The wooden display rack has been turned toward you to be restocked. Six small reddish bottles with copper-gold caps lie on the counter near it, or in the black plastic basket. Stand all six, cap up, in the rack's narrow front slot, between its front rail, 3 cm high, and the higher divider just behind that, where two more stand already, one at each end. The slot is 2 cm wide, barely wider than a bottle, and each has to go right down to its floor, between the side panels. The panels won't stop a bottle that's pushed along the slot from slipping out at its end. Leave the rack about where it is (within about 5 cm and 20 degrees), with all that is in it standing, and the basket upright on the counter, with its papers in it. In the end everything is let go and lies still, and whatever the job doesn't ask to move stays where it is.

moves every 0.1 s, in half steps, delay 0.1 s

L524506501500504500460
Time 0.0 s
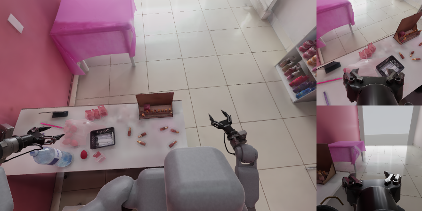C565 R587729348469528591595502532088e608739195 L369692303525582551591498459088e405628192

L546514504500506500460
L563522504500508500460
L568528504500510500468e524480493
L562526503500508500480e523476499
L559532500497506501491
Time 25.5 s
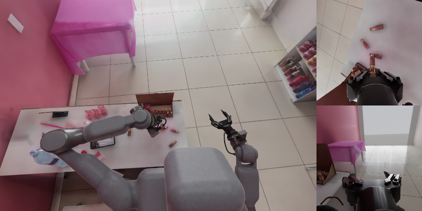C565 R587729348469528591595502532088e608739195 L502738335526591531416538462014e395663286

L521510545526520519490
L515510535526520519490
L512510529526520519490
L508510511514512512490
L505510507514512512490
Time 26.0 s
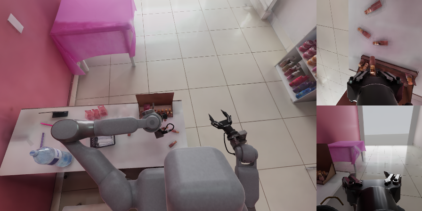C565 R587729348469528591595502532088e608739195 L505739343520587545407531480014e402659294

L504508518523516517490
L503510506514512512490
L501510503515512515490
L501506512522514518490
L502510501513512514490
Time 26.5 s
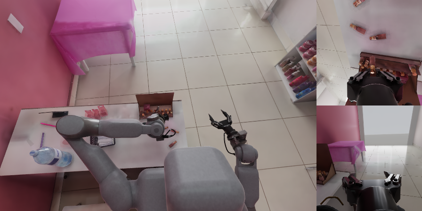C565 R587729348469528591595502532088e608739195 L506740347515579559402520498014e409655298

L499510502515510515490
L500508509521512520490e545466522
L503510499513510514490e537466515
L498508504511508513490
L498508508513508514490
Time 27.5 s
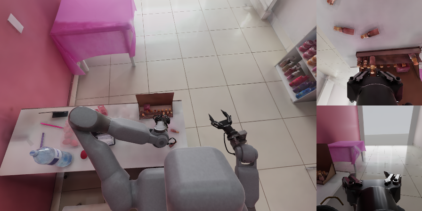C565 R587729348469528591595502532088e608739195 L506742349509570571400504509014e419648304

hold
hold
L503504511500496500490
L506506523500492500490
L501508523
L501508516
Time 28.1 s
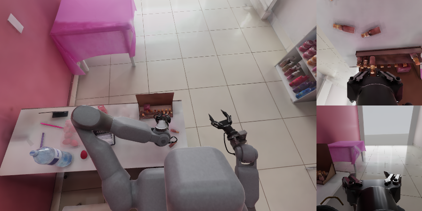C565 R587729348469528591595502532088e608739195 L507743352507570571400503506014e422649305

L501514507
L498522504
L497516501e508496502
L497514501e508494502
L499510502
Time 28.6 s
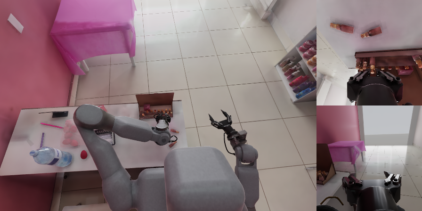C565 R587729348469528591595502532088e608739195 L507746352507570571400504506014e423650306

L500512500
L500510500
L500512500
L500512500
L500512500
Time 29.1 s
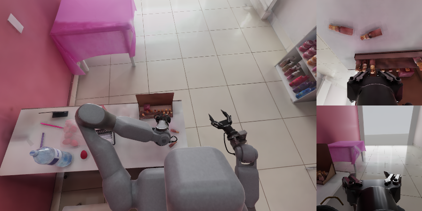C565 R587729348469528591595502532088e608739195 L507748352507570571400503506014e424650307

L500508500
L500506500
hold
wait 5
L498500499500500500514
L498500499500500500507
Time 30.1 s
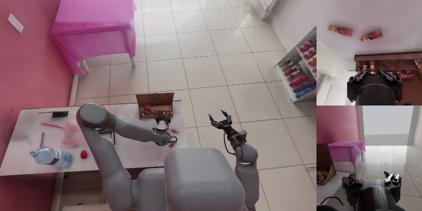C565 R587729348469528591595502532088e608739195 L507749352507570571400503506018e424650307

L498500499500500500505
hold
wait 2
L494476494
L488454489
L468436483492498502500
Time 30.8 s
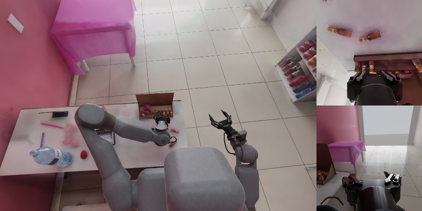C565 R587729348469528591595502532088e608739195 L505746351506571570400504506021e421648304

L450432476482496509500
L442436481483496507500
L444450482486498506500
L452468484488496505500e466468448
L449478484487496507500e472470451
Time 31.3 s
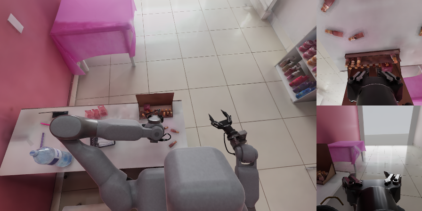C565 R587729348469528591595502532088e608739195 L491735344500582557400498502021e407642290

L436486480485498508500
L440488486486496506500
L440498484486494506500
L437506482485496508500e474492459
L443508483486496506500e481488463
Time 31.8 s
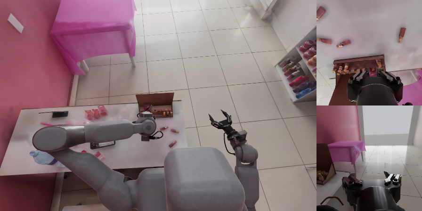C565 R587729348469528591595502532088e608739195 L475735337492590543400491501021e399640279

L444514486486496506500
L440524482483496507500
L444524482485494508500
L449526484482494509500
L448534484477496508500e505488498
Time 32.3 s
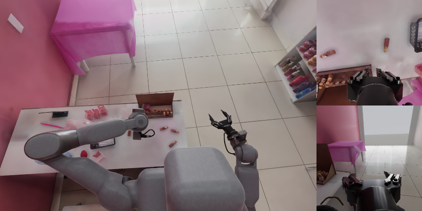C565 R587729348469528591595502532088e608739195 L462742332486595528401485500021e397639275

L453536486476494510500e518480509
L460530490476494510500
L469526495476496510500
L473526495476494510500e542474536
L485514499486496506500e540468523
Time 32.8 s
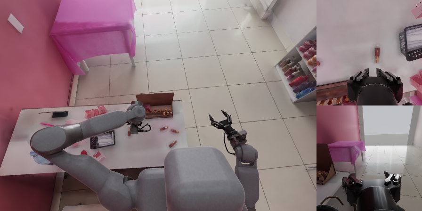C565 R587729348469528591595502532088e608739195 L454749328478597507402478500021e401637279

L485508503486496509500
L488510498479496509500
L490508502487498507500
L491508504486498506500e541480524
L492510498480498508500e556476532
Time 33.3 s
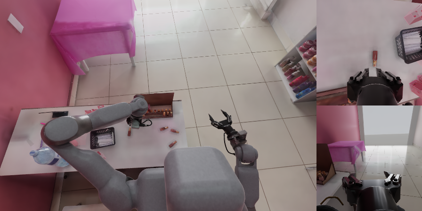C565 R587729348469528591595502532088e608739195 L452752327473596490404473502021e411633287

L489504508489496508500
L491504504487496507500
L492508498478496507500
L494508503486498506500e547490527
L493508505490498506500e543488521
